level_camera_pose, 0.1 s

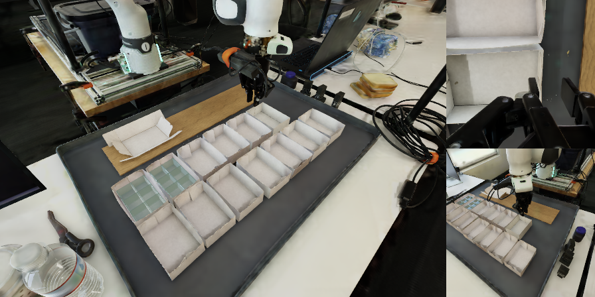R 103 409 621, 0 100 1, -62 0 79, 30. Camera 469, 0 72 70, 100 -1 0
R526602405500600501438500579030

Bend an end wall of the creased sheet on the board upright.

R508600401500600501470499595038
